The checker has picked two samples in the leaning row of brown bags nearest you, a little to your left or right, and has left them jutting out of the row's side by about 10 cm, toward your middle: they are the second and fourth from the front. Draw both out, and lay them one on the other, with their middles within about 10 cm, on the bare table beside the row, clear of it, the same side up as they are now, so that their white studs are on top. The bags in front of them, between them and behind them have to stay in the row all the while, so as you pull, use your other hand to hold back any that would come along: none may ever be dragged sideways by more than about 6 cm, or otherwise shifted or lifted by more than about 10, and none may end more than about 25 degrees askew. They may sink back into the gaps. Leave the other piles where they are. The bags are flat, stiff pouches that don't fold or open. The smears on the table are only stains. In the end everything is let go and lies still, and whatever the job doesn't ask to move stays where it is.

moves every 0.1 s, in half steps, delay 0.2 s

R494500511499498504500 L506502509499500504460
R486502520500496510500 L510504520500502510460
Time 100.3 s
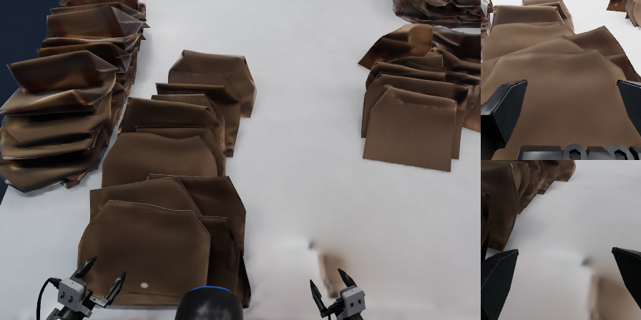C561 R561712276467529590594507533082e545719213 L424692279539524589592497461082e422714226

R481502527500496512500 L517508528499502514460
R480500529500496512500e511498508 L517508530499502518460
R478500528499494514500e513498509 L517508530499502518463e495494505
R476498530501492515500 L515508529499502518479e493492503
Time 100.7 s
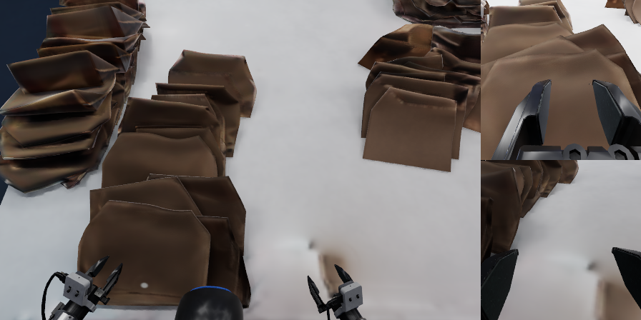C561 R560713280465527590594512533082e545720215 L426693282540525588591500459029e421714228

R483500523500494512500 L519506520500504512500
R484500521500494510500 L516504521502504513500
R481500523500494510500 L516504523501502515500
R479500526501494515500 L517504528499502516500
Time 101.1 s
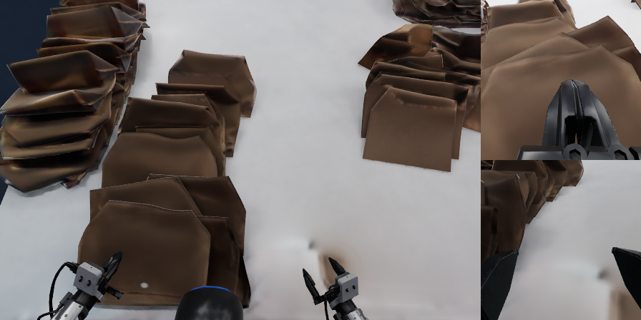C561 R557713284460524589592519536082e547720217 L429694287538529588591507459000e421713229

R478502528501494515500 L517504530499502518500
R479502526501494515500 L515508529499502516500e490486510
R479502526501494515500 L515508529499502516500e491486506
R484500521500496512500 L516504521500504512500
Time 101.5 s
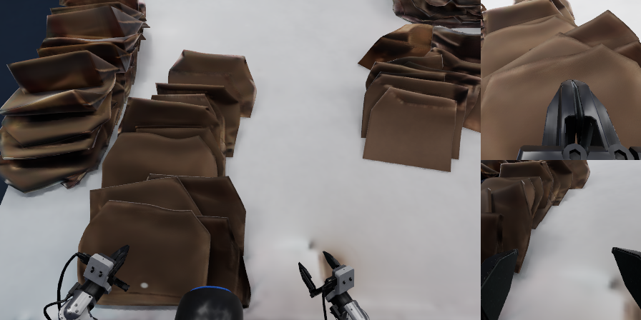C561 R554713289456521588589525538082e547721220 L432695292537533587589515457000e420713232

R482500521500496512500 L514500523500502512500
R482500521502496513500 L516502525500502512500
R479500525504494513500 L517504528497502514500
R479500525502494513500 L518506526495502513500
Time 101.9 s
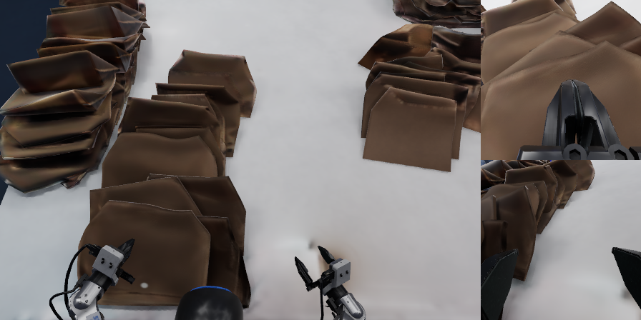C561 R551714292454518587586531540082e547722224 L434696296535536586587522455000e418710234

R479500526502494513500 L518506526495500513500e486474518
R479502526502494513500 L517506528495500513500e487472516
R479502523502494513500 L520504524496504509500
R479502523502494513500 L518500526496502509500
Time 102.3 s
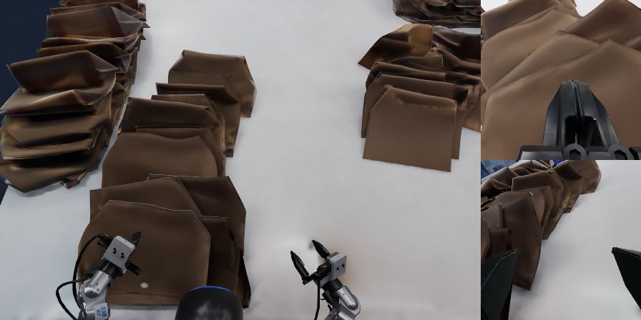C561 R549714296450514586583537542082e546723228 L438697300533542585584528454000e416707239

R479500525502494513500 L517502528494502509500
R479500526502494513500 L517504528492500511500
R479502526502494513500 L516508525490500510500e494464529
R479502526502494513500 L516508525490500510500e493460525
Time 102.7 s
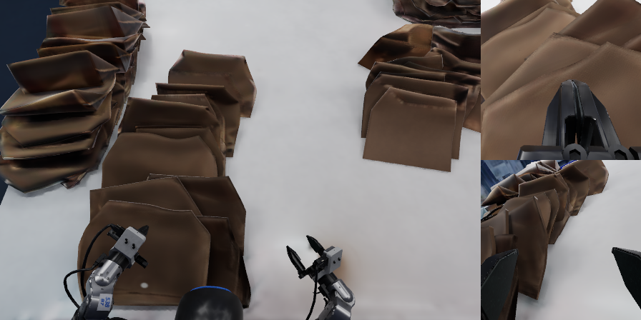C561 R546715300447510584578544544082e544724231 L442698305533546583581532450000e415703244

R479500526502494513500 L518506526488502510500
R479498523502494511500 L518500526493502505500
R477500522502494511500 L516504523491500506500
R477502526502494511500 L514508523488500508500
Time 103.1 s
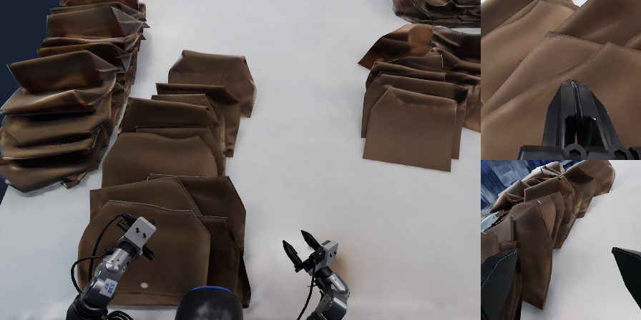C561 R543717304445506583574550546082e543725234 L446699309530553579578534447000e415697250

R474502528502492513500 L516506525488500510500e503454525
R474504528501492515500 L514510525486500510500e502452521
R472502527501492515500 L519506526486502508500
R472502527502492513500 L521506526489502506500
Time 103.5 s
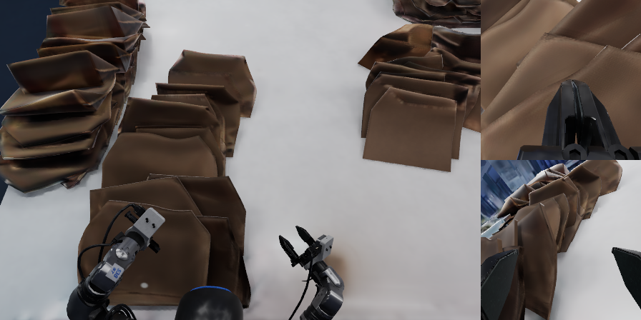C561 R540718308443502582569555547082e541725238 L448700314527560575575535444000e416692256

R472502527502492513500 L516510523486500508500
R473504525500490512500 L512510525488500510500e517472530
R470504527499490514500 L513504527488500510500e517468528
R468504527498490512500 L513506527488502508500
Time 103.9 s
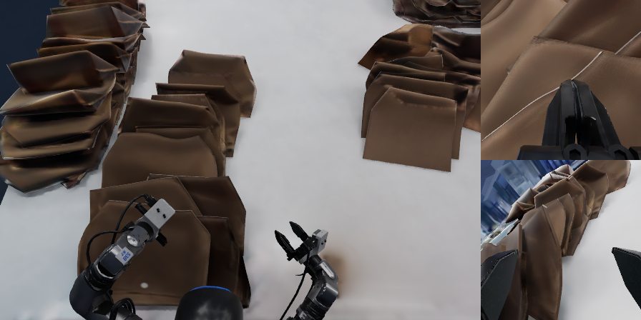C561 R537720312440498580562562548082e540725241 L453701317527567569572533439000e419686262

R468504527500490512500 L519508526487504506500
R472502521500490510500 L512502525493500507500
R472504521498490512500 L513498527495502507500
R470506521498488512500 L514500525492504509500e521470518
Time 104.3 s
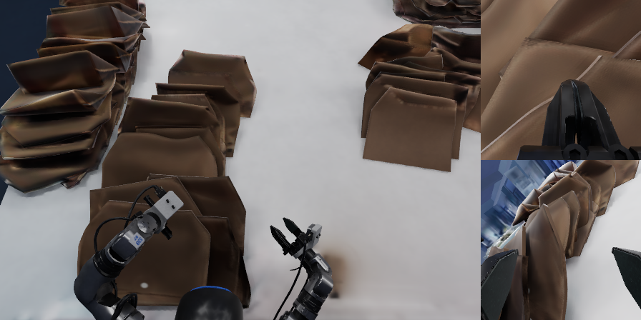C561 R533723316438496578556568548082e539725245 L456703321525575561569531434000e422682267

R467508522496488511500 L515500529494504509500e523466519
R467508522496486511500 L517504528492506509500
R469506523496486511500 L519506528490506508500
R475502516499490508500 L512496525497504506500
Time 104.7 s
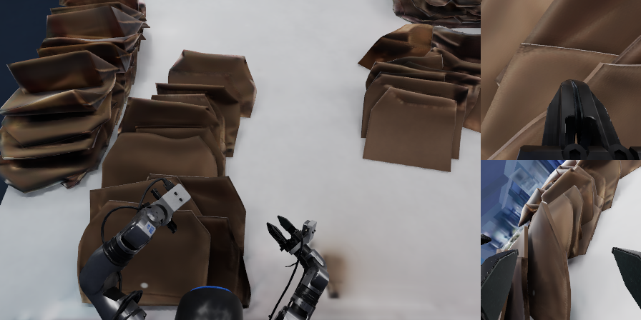C561 R530726319435494576548574547082e538724248 L459705324522581555565530430000e426677271

R477504514497490506500 L512496525499506506500
R475504516497488507500 L514496525499508506500
R470508517494486509500 L519496528499510506500
R475506516497488507500 L515496527499508506500
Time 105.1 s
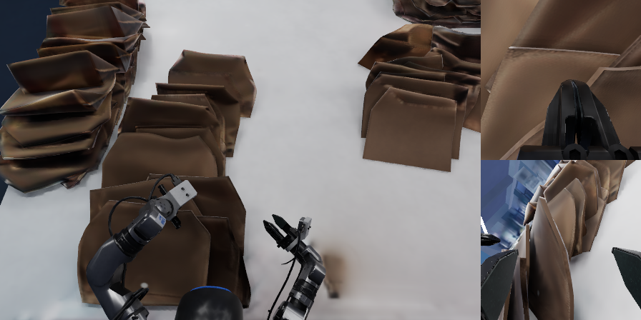C561 R527729322432494573542579546082e538723251 L461709327520586548561527426000e430675275

R477504516497490506500 L514492525499506506500
R479500514499490504500 L514490525501506504500
R481498513499492504500 L510488522502506502500
R484496511500492502500 L510486520504506503500
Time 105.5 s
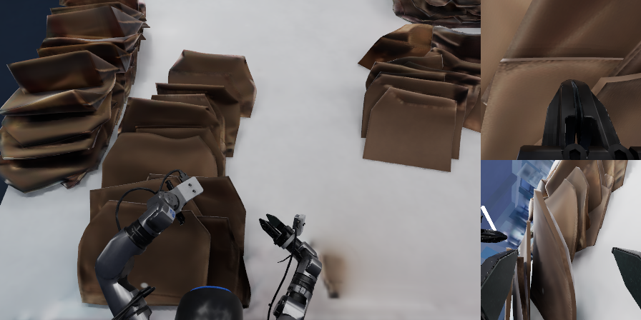C561 R524732324429494570535583543082e538722254 L463712330518589542556525421000e435674277

R484496511502492502500 L513484519504506503500
R484494511502492502500 L515484519504506503500
R484494511502492502500 L513484519504504503500
R486494512502494502500 L511482518504504503500
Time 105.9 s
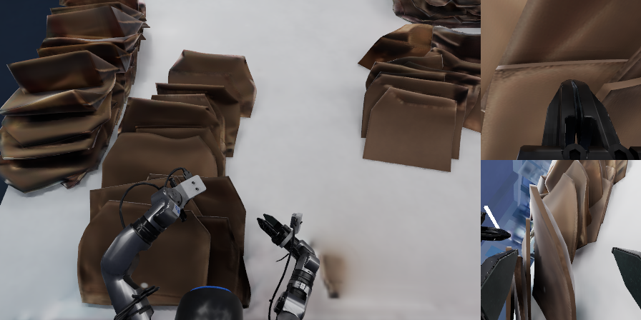C561 R522734325427494568532585541082e539720256 L464714331517591538554524419000e438674279

R488492512502494502500 L511482516506504501500
R488492512502494502500 L511480516506504501500
R488490510502494500500 L511480516506506501500
R488490510504494501500 L511482516504506501500
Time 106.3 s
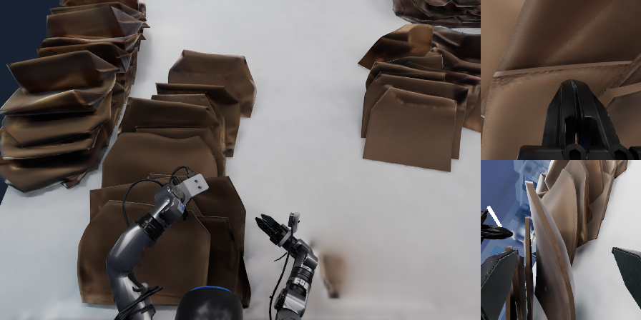C561 R521736325426494567529587540082e539719258 L465715333516592535552523417000e441673280

R488490510504494501500 L509480516506504501500
R488490510504494501500 L511480516506504501500
R488490510504494501500 L511480516506504501500
R490490512504494501500 L511480516506504501500
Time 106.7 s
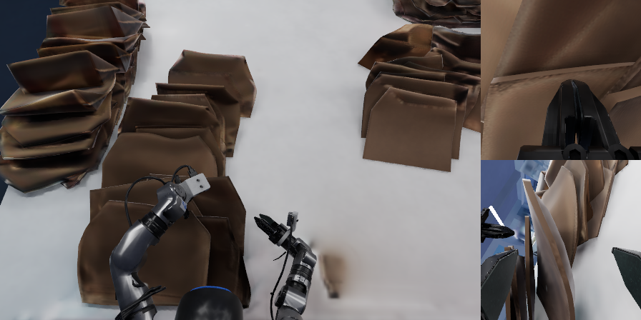C561 R520737326425494566527588539082e539718260 L466717333515593533550522416000e442674281

R490490512502494500500 L511478516506504501500
R490492510502494500500 L511478516506504501500
R488490510502494500500 L509480516506504501500
R490490510504496501500 L509480516506504501500
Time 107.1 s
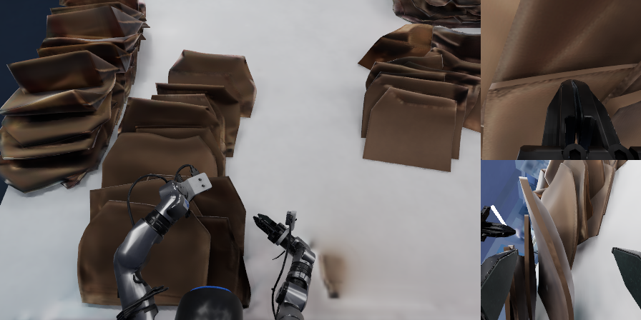C561 R519738326424494564525589538082e540716262 L467718334514594531548521415000e445674282

R492488509504496501500 L508478514506504499500
R494486509506496499500 L508476512508502500500
R495482507506496499500 L506474511508502500500
R495482507506496499500 L506474511508502500500
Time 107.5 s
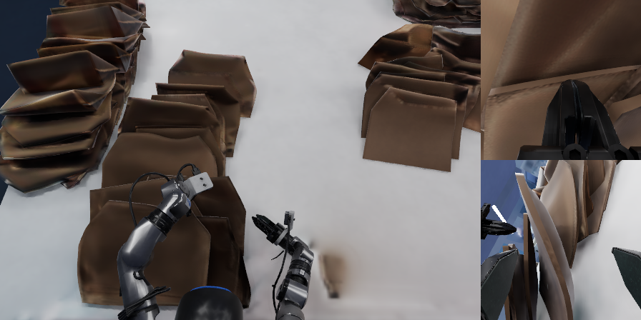C561 R518739326423494563523590537082e540715264 L467718335514594530547520414000e446674282

R494482509506496499500 L508474510509502498500
R495488507 L507482507506500499500
R499492504 L505488505
L504492503
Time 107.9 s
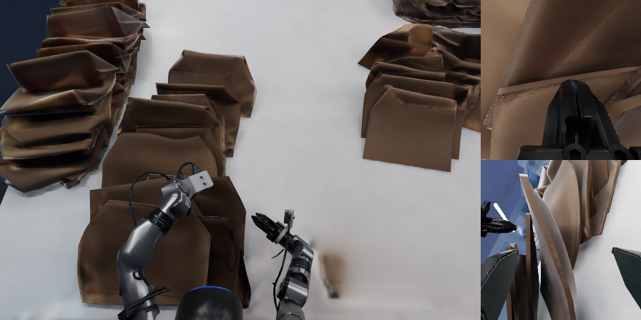C561 R517738327422493562523589539082e540714265 L467716336514594532546522414000e446673282

L502496502
hold
hold
hold
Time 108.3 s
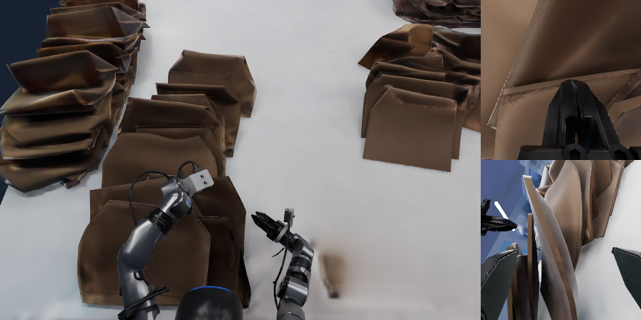C561 R517737328421492561523589540082e540714265 L468715336514593533547523415000e447673282

R488504500500498498500 L499506504
R477504502501496496500 L501510506
R471504503501494494500 L500514508
R473500503501494494500 L499516508
R475498505501494494500 L499516508
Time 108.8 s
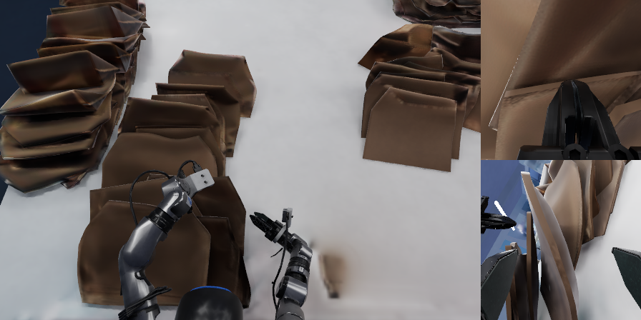C561 R515738328421493561523589540082e539714266 L468715337515593533547523415000e447673283

R475496505503494496500 L499516508
R481498503 L497512504
R481500503500496498500 L495512503
R481498503 L495512503
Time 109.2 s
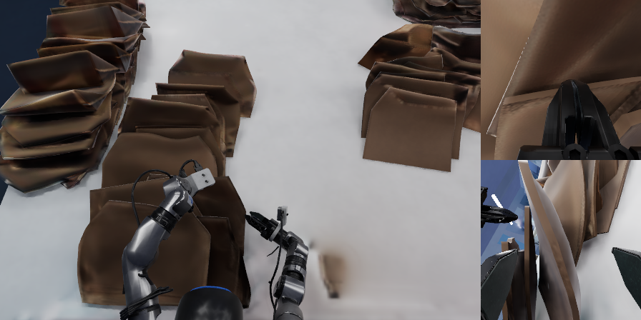C561 R511738328419495558524588541082e538714266 L469717338515593534547523415000e449675283

R481498503501496496500 L495514503
R481496503 L495512503
R485500501 L495512503
R485498501 L495512503
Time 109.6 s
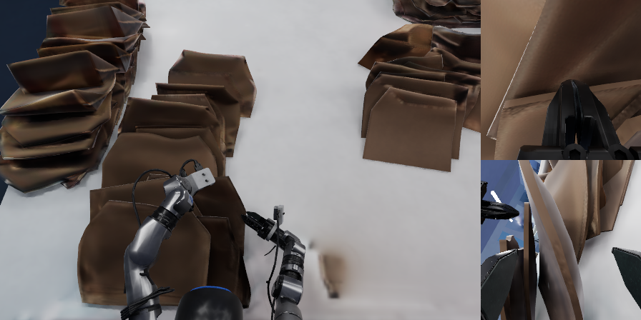C561 R509738328418496557525588541082e537714266 L469718339515593534547523415000e450675283

R487498502500498498500 L496512501
R487498502 L496512501
R488500500 L496512501
R487498502500498498500 L496512501
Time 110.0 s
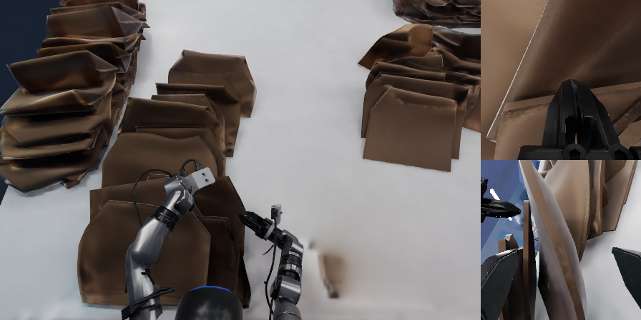C561 R507738328417497556525588541082e536714266 L469719340515593534547523415000e450676284

R489500502 L494510501
R490500500 L496510499
R487498502500496498500 L496510499
R485496501 L496512501
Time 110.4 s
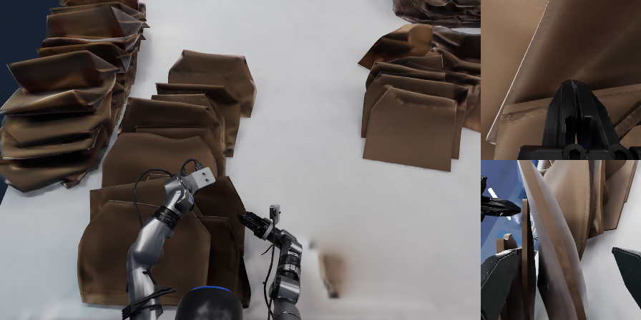C561 R506738328417498556525588540082e535715266 L469720340515593534547523415000e451676284

R487500502 L496512501
R489496502 L496510501
R487498502 L496508501
R491496502502498498460 L498506500
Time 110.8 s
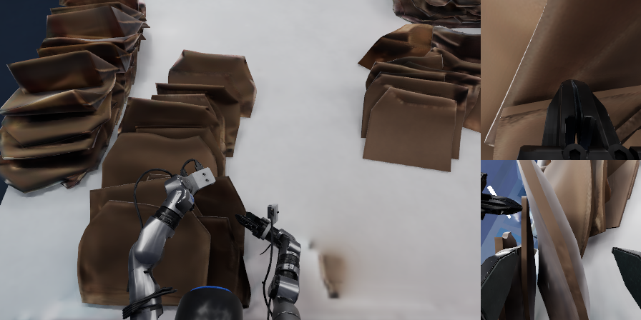C561 R504739328417499555525588540082e534714267 L469721341515593534547523415000e452677284

R496498501502498498460 L498504500
R496496499502498500460 L496504499
R494494501502498500460 L496504499
R494492501502498500460 L498504500
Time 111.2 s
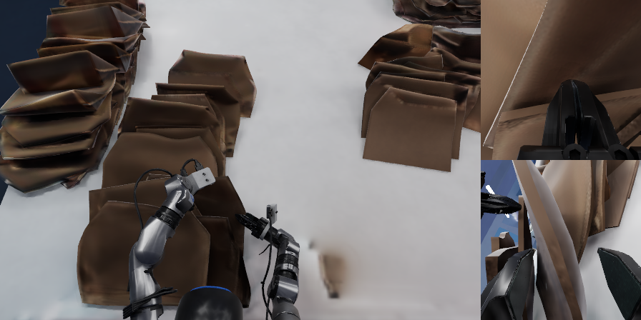C561 R504739329417500555526588540055e534714267 L468721341515593534547523415000e452677284

R496494501502498500460
R496496501
R496496499
R498496500
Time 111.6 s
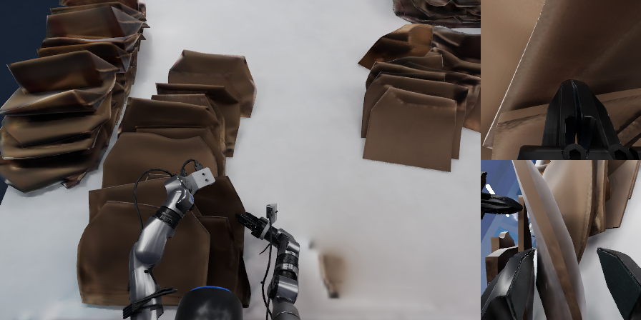C561 R503739329416500555526587541054e534714267 L468721341514593533547523415000e452677284

R498496500
hold
hold
R510498500502504502490
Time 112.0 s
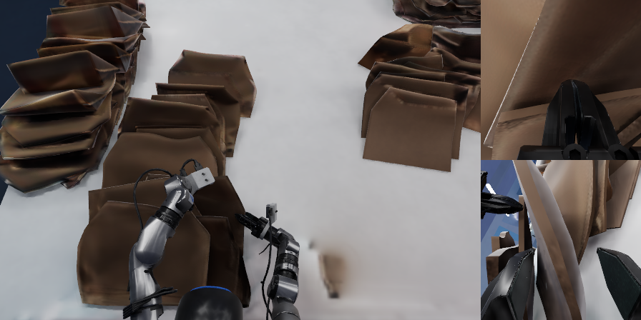C561 R503739329416500555526587541054e534714267 L468721341514593534547524415000e452677284

R523498498501506506490
R535496498503510507490
R543498500502512509490 L500502500
R550498503503516507490
R556498507501516504490 L495500503
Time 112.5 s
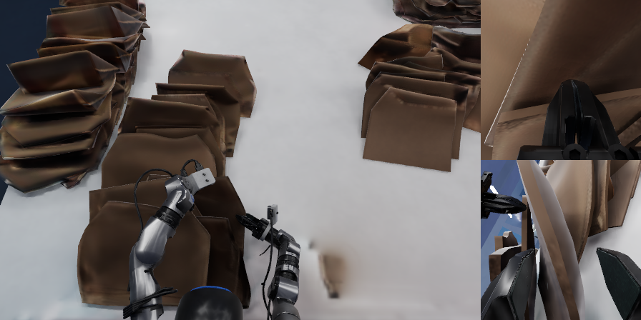C561 R504738328416497555524588542053e534715266 L469722341515593533546523414000e452677284

R560500507501518504490 L493502503
R550502505500514502490 L496500501
R546506503497516504490 L498500502
R549506501497518506490 L500500502
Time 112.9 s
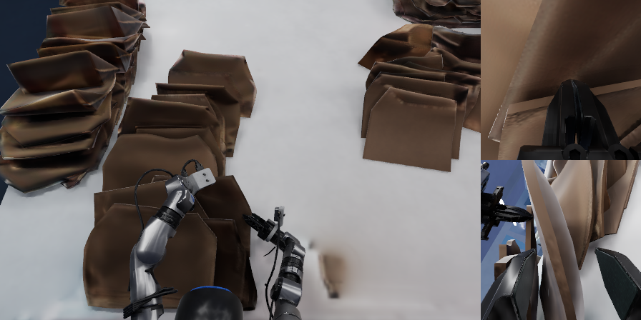C561 R510737328419491559522588543051e536715265 L468722341515593533547523414000e452678284

R557504503499520506490 L499502504
R558502505499522506490 L499504504
R560502503499522508490 L499504504
R554502504499520506490 L495504503
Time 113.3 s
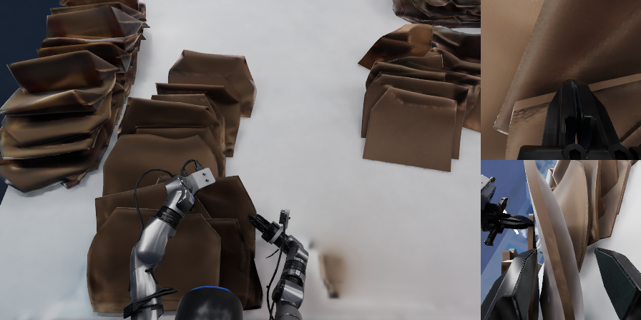C561 R514737327423488563520589541050e537716264 L469722341515593533546523414000e453678284

R554502504499520506490 L498506502
R557502503499522506490 L498506502
R561500501500524508490 L498506502
R563498502500524508490 L495506503
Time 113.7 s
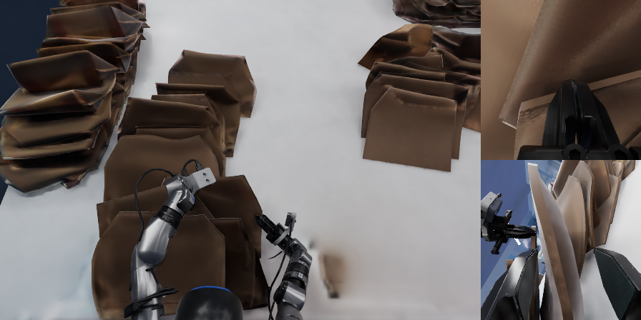C561 R519737327429484569518590540049e539717262 L469722342515593533546523414000e453678284

R557500501501522506490 L493506503
R559498501501522506490 L493508503
R561498499499522506490 L493508503
R565496498499522506490 L493508503
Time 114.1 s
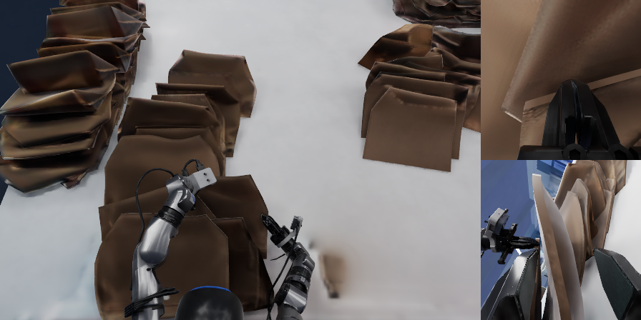C561 R524736327436479574516591539048e539718261 L469723342516593533546523414000e454679285

R567496499499522504490 L493508503
R565496498499522504490 L493508503
R562498497499520504490 L493508503
R562496497499520504490 L491508502
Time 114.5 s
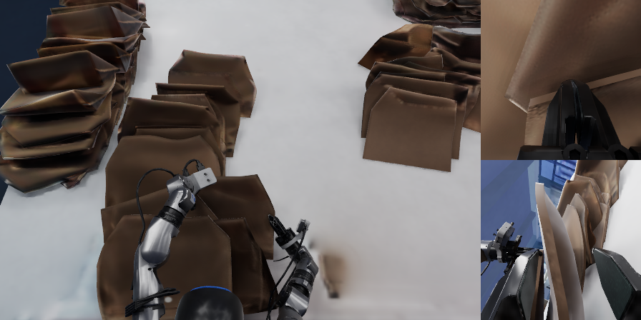C561 R530736326443476579514591538046e540719259 L469724342516593533546523414000e455679285

R562496497501520506490 L492506500
R562496495501520506490 L494506501
R560496493501520506490 L494504501
R556494492500520508490 L496504499
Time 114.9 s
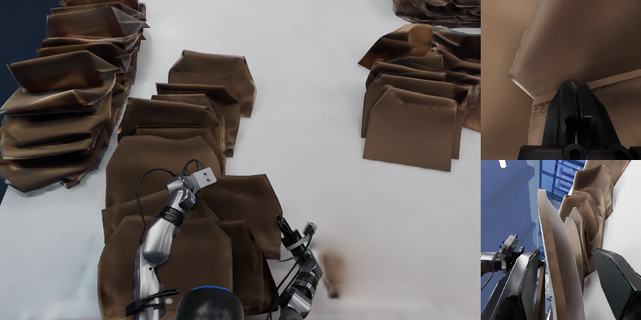C561 R537735326451473583513592537046e542719258 L469724343516593533546523414000e455680285

R552496494499518508490
R552494494500518508490
R550494493500518508490
R554494492500518508490
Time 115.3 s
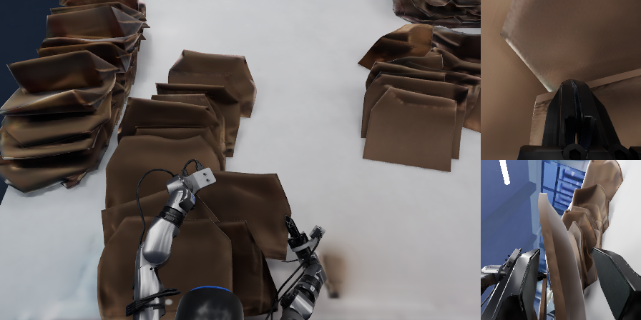C561 R543734325459470586512592537045e543719257 L468725343515593534547523415000e455680285

R552492492500518510490
R552492492500516510490
R545494490500514510490
R543494490500512510490
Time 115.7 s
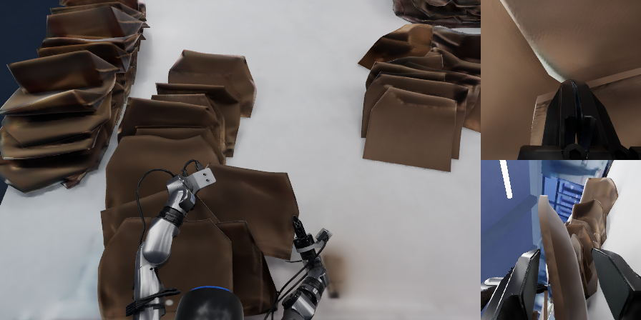C561 R550733325468468589512592537044e544719256 L468725343514593533547523415000e455680285

R545494490500514510490
R549494489500514510490
R551494489500514510490
R551494489500514510490
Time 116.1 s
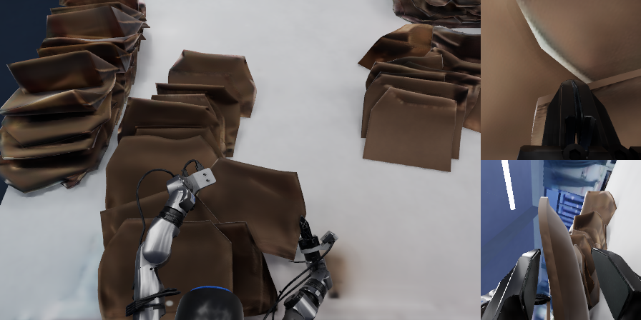C561 R555732324475466591510592538044e545719255 L468725343514593533547523415000e455680285

R547494489500514510490
R543492490500512510490
R539490487499510506490
R537486487499510504490
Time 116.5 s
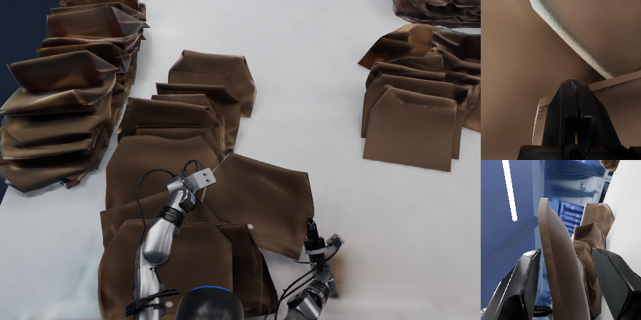C561 R560731323483464592508592537044e547718255 L468725343514593533547523415000e455680285

R533484486500508502490
R527486487499508504490
R525488486499506504490
R523488488499506504490
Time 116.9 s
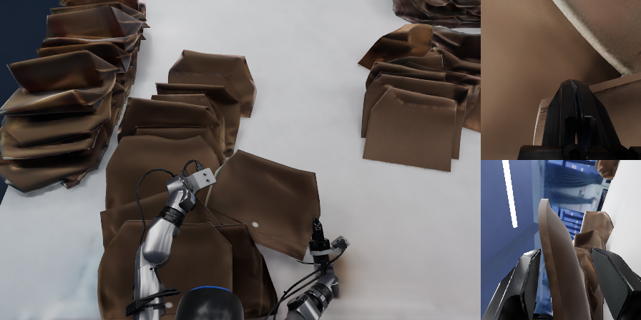C561 R564729322487465593508593537043e546719253 L468725343514593533547523415000e455680285

R523488488
R523490488502506502490
R521492488
R518494489
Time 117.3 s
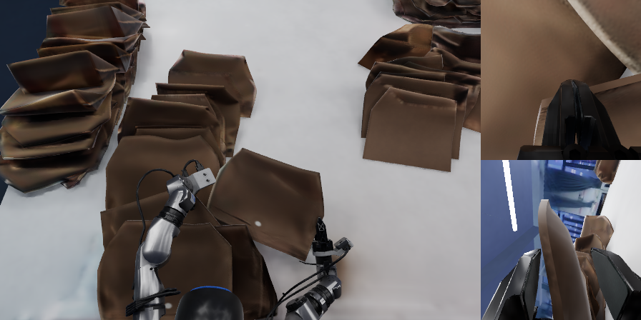C561 R567727321489464593509593536043e545720252 L468725343514593533547523415000e455680285

R516494489
R516496489498504502490
R518494489
R516494489
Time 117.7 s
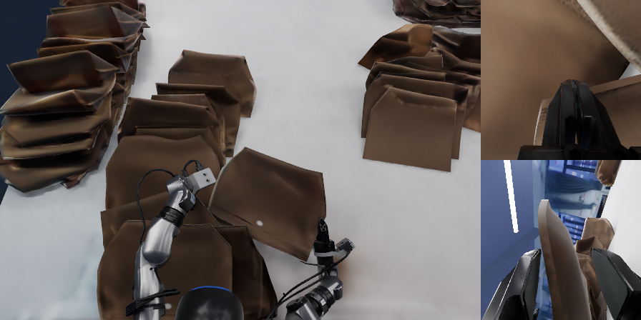C561 R568726320491464593509593537043e545720252 L468725343514593533547523415000e455680285

R516494489500504502490
R516494489
R516494489
R516494489
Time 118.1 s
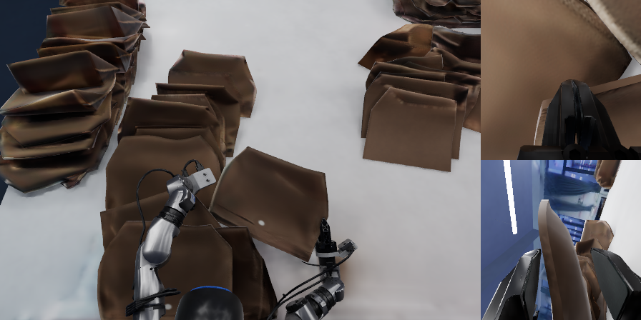C561 R569725320492464593510593536043e545720251 L468725343514593533547523415000e455680285

R516492489500504502490
R516492489
R516492489e507502485
R512498492
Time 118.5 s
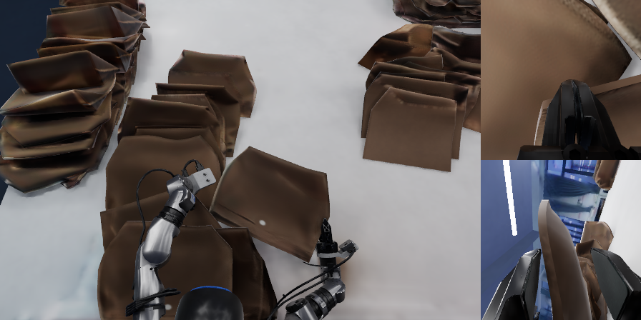C561 R570725319493464593510593536043e545721251 L468725343514593533547523415000e455680285

R509498494
R507498493
R507500493
R505500495
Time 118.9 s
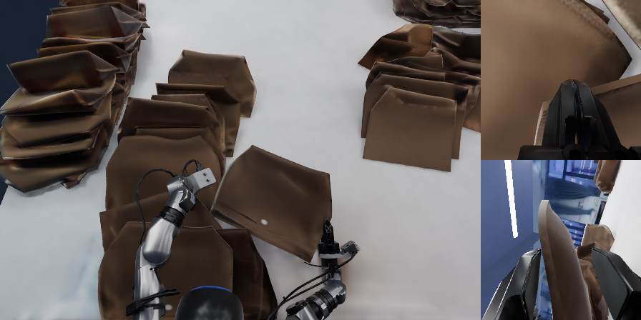C561 R571724319495464593510593536043e545721250 L468725343514593533547523415000e455680285

R505500497
R503502496
hold
hold
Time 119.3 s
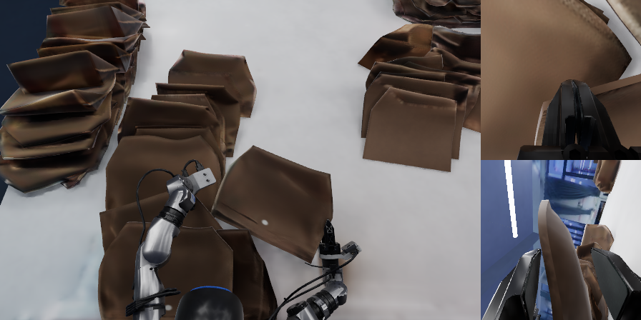C561 R572724318495464593510593536043e546721249 L468725343515593533547523415000e455680285

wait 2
L507460487497508504500
L515420474495516507500
L534408449490526512500
L550424432485530515500
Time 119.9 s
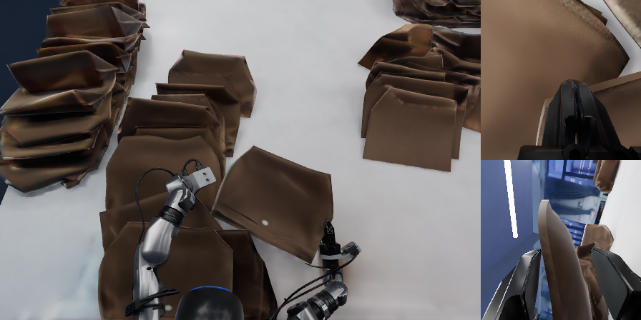C561 R572724318495464593509593536043e546721249 L469720342515593533545523414000e455678284

L543462437485524513500
L529488455490516510500
L521502465493510507500
L522498470495508505500
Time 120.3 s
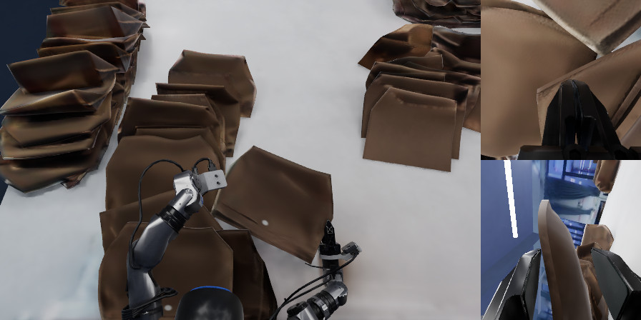C561 R572724318495464593509593536043e546721249 L476708333513596525529521407000e454668282

L524498470495508503500
L524498472495508503500
L526498472495510503500
L520496479496508501500
